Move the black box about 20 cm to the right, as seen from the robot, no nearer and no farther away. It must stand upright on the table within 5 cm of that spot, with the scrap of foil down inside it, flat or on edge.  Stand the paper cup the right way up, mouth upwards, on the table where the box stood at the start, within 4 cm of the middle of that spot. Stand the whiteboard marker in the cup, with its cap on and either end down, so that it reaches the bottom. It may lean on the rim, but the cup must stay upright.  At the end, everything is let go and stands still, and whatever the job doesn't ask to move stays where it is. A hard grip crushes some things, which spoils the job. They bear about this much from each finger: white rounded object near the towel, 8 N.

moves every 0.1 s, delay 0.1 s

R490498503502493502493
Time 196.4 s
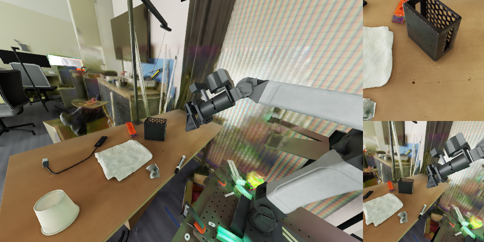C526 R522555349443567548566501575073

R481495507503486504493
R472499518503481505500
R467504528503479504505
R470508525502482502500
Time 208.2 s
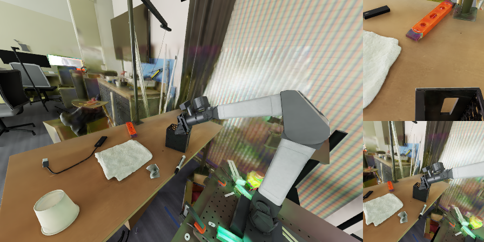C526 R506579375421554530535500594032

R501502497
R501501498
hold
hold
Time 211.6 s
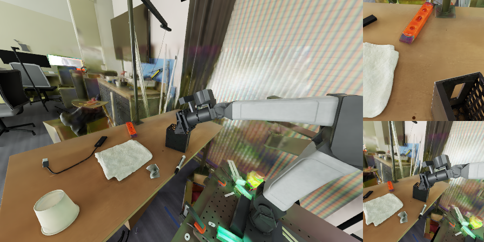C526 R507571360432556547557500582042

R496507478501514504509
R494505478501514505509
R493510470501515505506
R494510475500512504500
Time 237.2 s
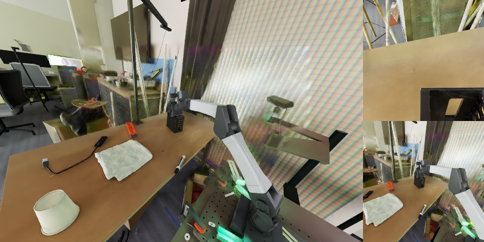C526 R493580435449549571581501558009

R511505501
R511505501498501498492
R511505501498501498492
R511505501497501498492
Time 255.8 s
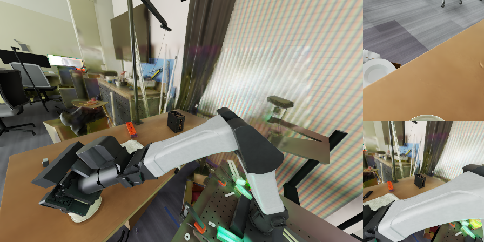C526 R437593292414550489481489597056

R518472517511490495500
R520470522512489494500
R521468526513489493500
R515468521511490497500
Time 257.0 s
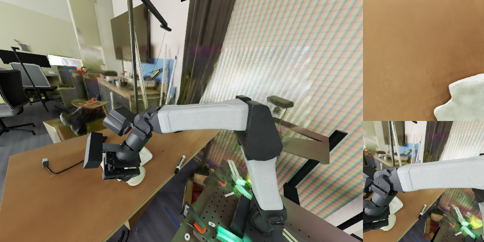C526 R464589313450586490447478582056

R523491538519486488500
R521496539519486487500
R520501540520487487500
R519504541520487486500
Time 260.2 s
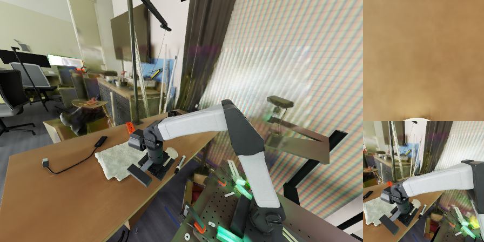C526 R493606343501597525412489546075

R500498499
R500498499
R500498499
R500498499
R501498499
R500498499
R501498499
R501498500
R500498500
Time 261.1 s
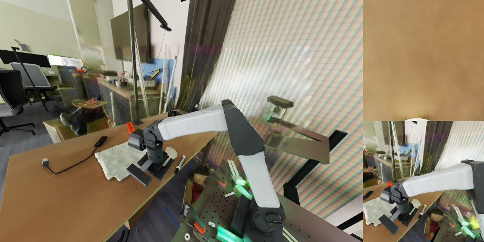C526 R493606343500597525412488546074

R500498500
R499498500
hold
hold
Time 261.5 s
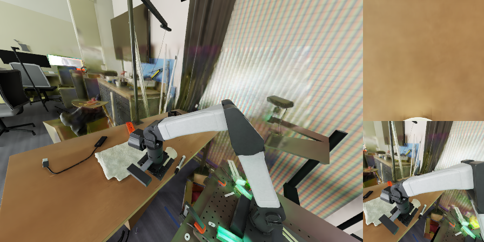C526 R493606343501597525412488546074

hold
R503490496501501501500
R507481493502502501500
R506464488503501505500
R504447483505500509500
R501446483505500511500
R502457486504500509500
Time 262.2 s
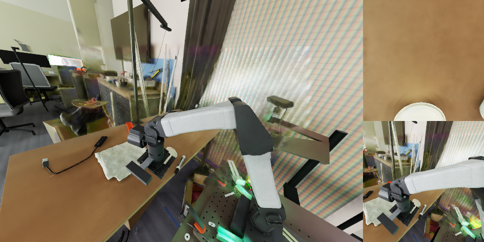C526 R493597340496596527412484546074

R504479492499516509500
R506494497494531511500
R504498498489548517500
R502502497485558521500
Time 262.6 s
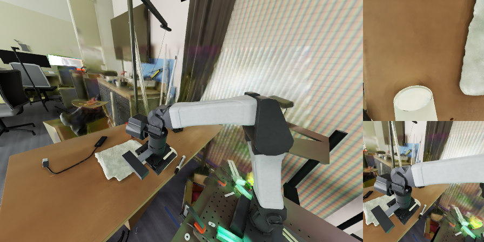C526 R493588338489595529422473557074

R504508498481565521500
R506510496478568520500
R504510493476569519500
R502509490475569519500
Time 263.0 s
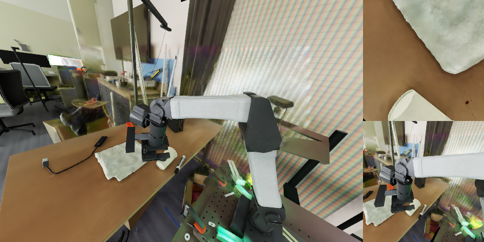C526 R493587339483596524476473593074

R500508489474570518500
R499507489474570517500
R497505490473570516500
R496504490472570516500
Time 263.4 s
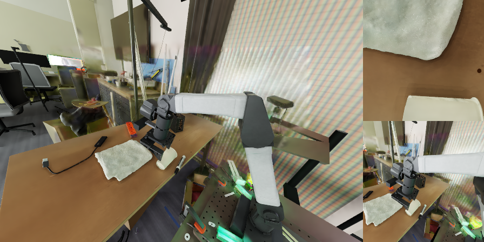C526 R495588339480597515551497586074

R495503490472570515500
R495499490471570514500
R492492492472570514500
R489488494473571515500
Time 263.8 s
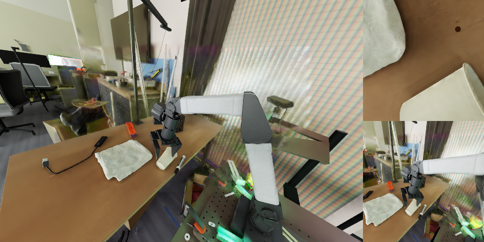C526 R496592337479598504593519532074

R489488496474566513500
R489489497475561511500
R488489499482542509500
R490490499489526507500
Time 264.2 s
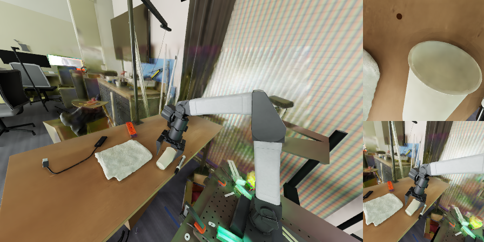C526 R495592336474596498592525470074

R492491500495513506500
R495492499498507505500
R498493499499504504500
R499493498499503504500
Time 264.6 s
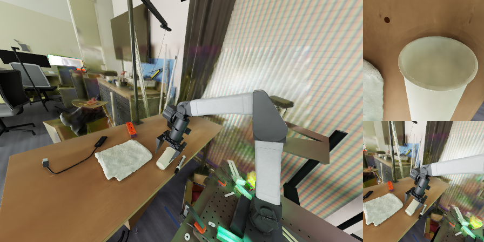C526 R493591336471596497588526460074

R499494499500502503500
R499496500
hold
hold
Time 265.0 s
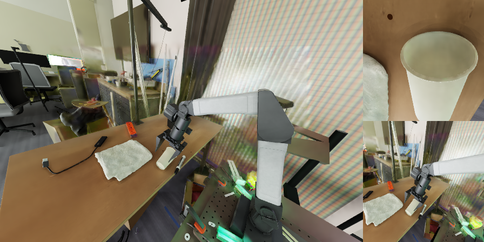C526 R493589336468595498586528458074

R501502500
R502501500
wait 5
R502502501
R503504503
R507509508499500498500
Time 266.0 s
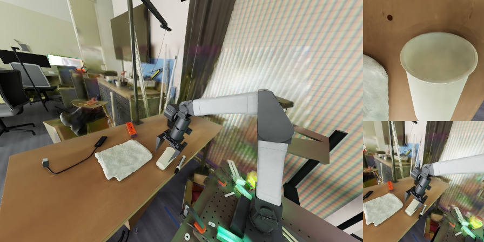C526 R493589336468595498586528457074

R511513513499501497500
R511519513498502496500
R510526511497502494500
R503531504496501492500
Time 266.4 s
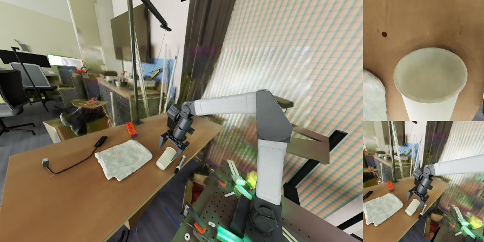C526 R497591340469595498585527454074

R497533501495500492500
R495529499496499493500
R494522500497499494500
R492515501499499496500
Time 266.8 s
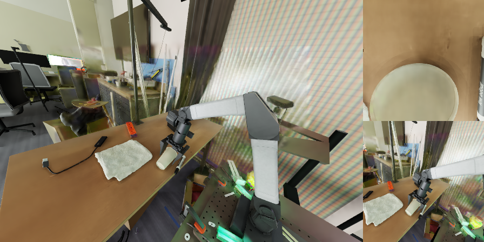C526 R498599340475597494586519453074

R491513501499499496500
R493513500499499496500
R493515498499499495500
R494516498499499495500
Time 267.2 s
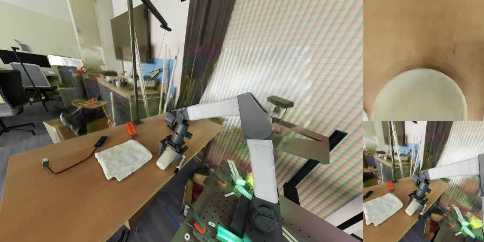C526 R496601341477597493586517453074

R494515498499500495500
R495513499499500496500
R495512499499500496500
R495510499500500497500
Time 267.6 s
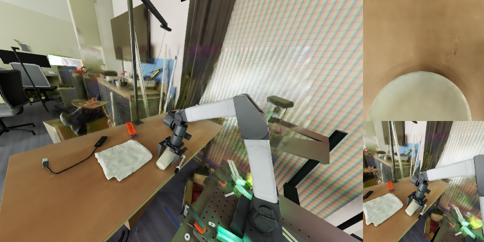C526 R496603340478597492587515453074

R495509499500500497500
R496509499500500497500
R496509499500500497500
R496509499500499497500
R496509499500499497500
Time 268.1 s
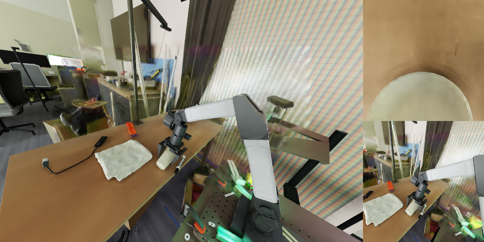C526 R496603340479597492587515452074

R497508499500499497495
R499505500500500498495
R500501501500500499495
R500499501500501500495
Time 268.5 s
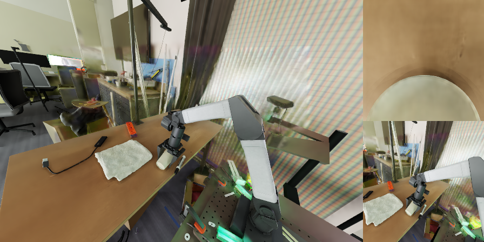C526 R495605340481598491587513453068

R500499501500500500495
R500500500500500500495
R500500500500500500495
R500500500500500500495
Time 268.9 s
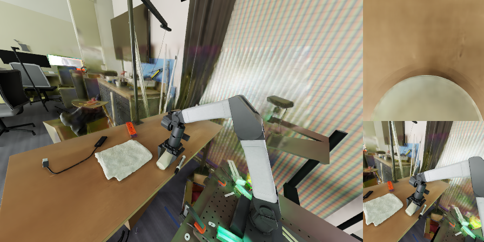C526 R495605340481598492587513453059

R500500500500500500495
R500500500500500500495
R500500500500500500495
R500500500500500500509
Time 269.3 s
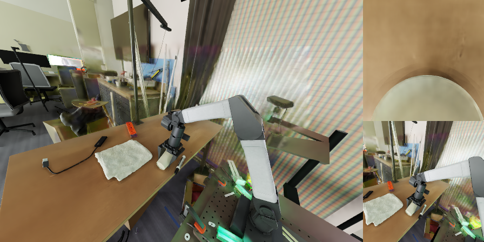C526 R495605340481598492587513453058

hold
hold
hold
R505494500502498498500
R511488500505495495500
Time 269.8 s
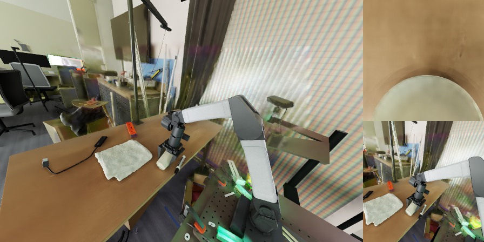C526 R495605340482598492587512453058

R505472506512491498500
R497457511518488503500
R489455519523485506500
R485456526526484508500
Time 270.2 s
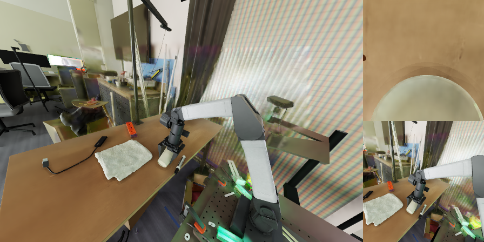C526 R495601342485599499591513460058

R485465532527483507500
R484475536528483506500
R483480538528483506500
R481481539529483507500
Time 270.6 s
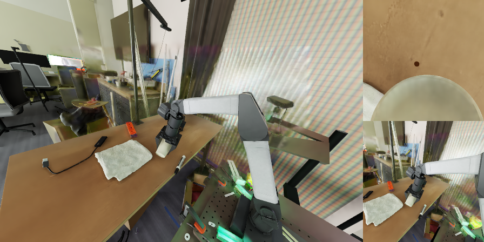C526 R491594350479596518594525478058

R479481541530482507500
R478481542530482507500
R480484541530483506500
R482487540529483505500
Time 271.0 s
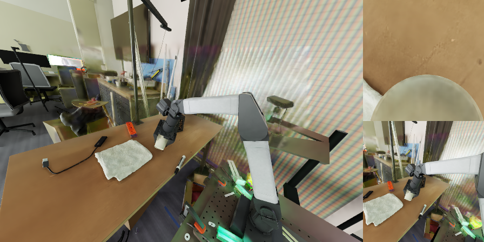C526 R485591363468586539594533503058

R485490539529484505500
R485489539529484505500
R484488538529484505500
R484484540530484505500
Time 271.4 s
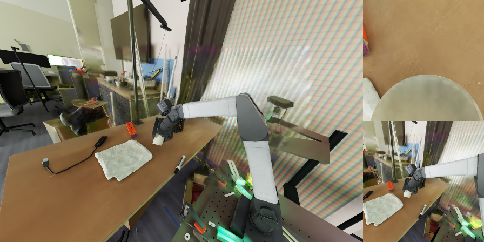C526 R481593370460576551592532524058

R485484542530485506500
R486487541530485505500
R488491539529485504500
R487494537528485503500
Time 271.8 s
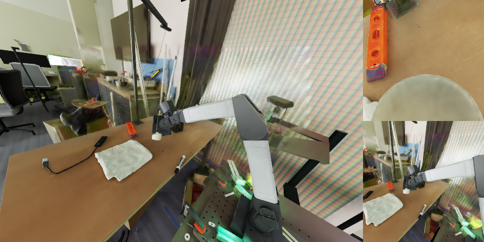C526 R476590380449560562585528544058

R486498535528484503500
R487499533527484502500
R487498532528483503500
R487495532528483503500
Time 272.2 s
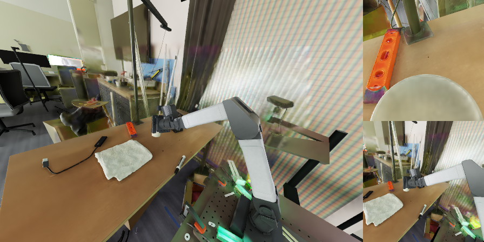C526 R472591392438541567577515562058

R490504530524486503500
R494511526519489502500
R497514519514492501500
R499515511510494500500
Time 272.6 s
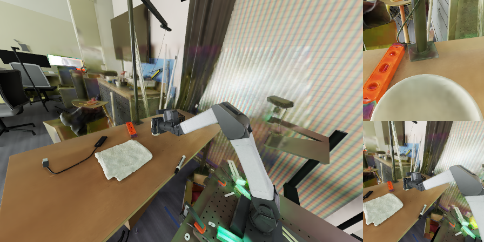C526 R470596400431530566570505571058

R499511506507496501500
R500508503506497501500
R501509502504497501500
R503511501503498500500
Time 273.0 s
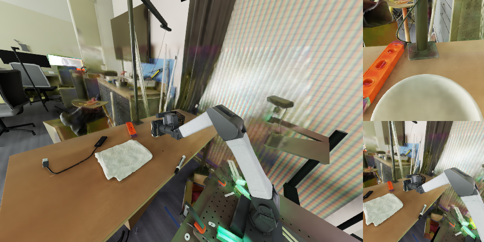C526 R469598402429526566569502573058

R504514500
R505515500
R505515500
R505514500501498498500
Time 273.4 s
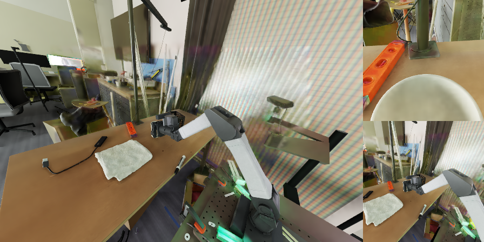C526 R469600402429525566568502573058

R505513499
R505510499
R505508500
R505508500
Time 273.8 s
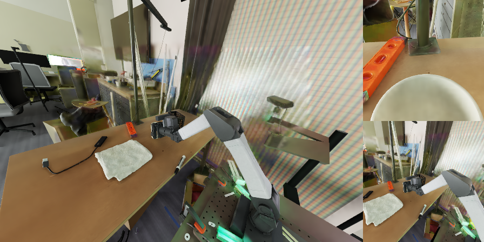C526 R469602402429526565568501573058

R505508500
R505507500
R503505500
R503506500499500499516
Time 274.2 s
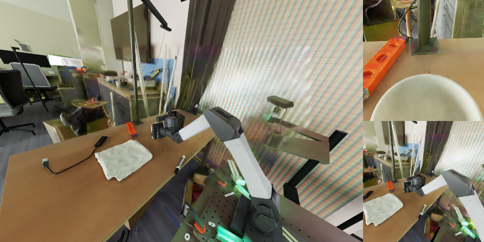C526 R469603402428525565567500574058

R503505500499501499516
R502505500499501499510
hold
hold
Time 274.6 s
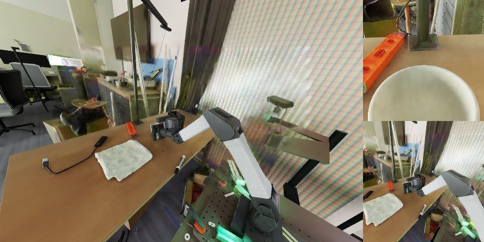C526 R470605402428526565567500574075

R499497500
R499497500
R499497499
R499497499
R499497499
R499497500
R499497500
R499497500
R499497500
R500497501
R500497501
R500497501
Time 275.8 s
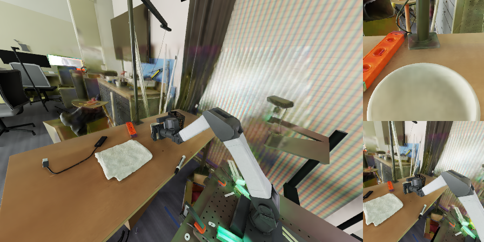C526 R470605402428527565567500574075

R499497500
R499496501
R499496501
R500496501
R499496500
R499496500
R499497501
R499496501
R499496501
R499497501
R499497501
R499497501
R499498500
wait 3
R508503493494503499495
R516507486489506497495
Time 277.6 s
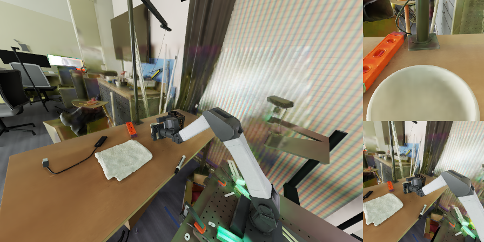C526 R470605402429527565567500574073

R527507476484507496500
R534505468483508495500
R537505463482508494500
R527507472486506495500
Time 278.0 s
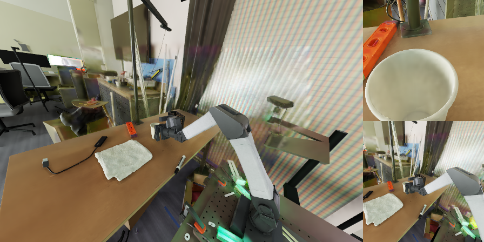C526 R478604396434536566572507569068

R525506470483508495500
R527506466480509494500
R526508467481508493500
R526501467479510493500
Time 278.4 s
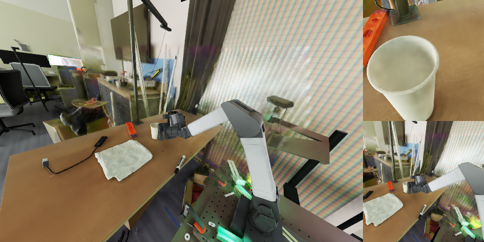C526 R485601390440547565577513562068

R525497468477512493500
R526495467474514493495
R523488468474515494495
R523487469474515495495
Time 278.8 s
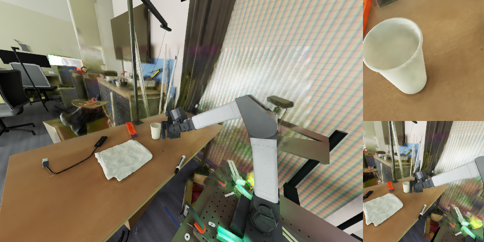C526 R491597382450562560585520549063

R524490468474515494500
R527497466473515494500
R529501465472516493500
R530502464472516493495
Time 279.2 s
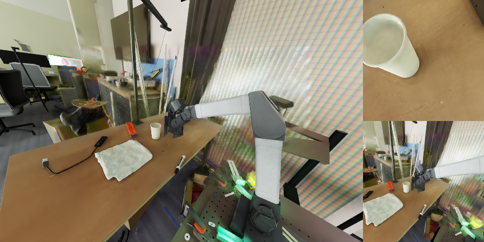C526 R495590376460575552591527532062

R528501464472515494495
R527500465472515495500
R527501466472515496500
R526502466472515496500
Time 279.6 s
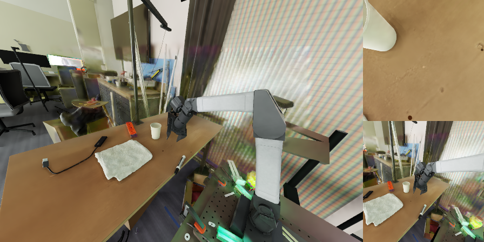C526 R502589368471588538596527512056

R525503465472515496500
R524503465472515496495
R523503466472515496495
R522504467473514496495
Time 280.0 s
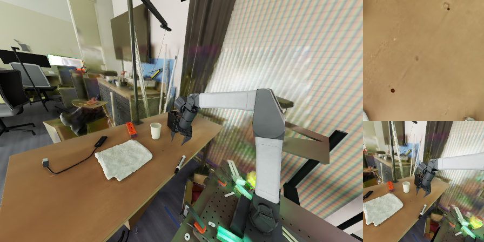C526 R509588360478595521597524492051

R520505470475513496500
R514505476480511497495
R512505480483509498500
R509506483485508498500
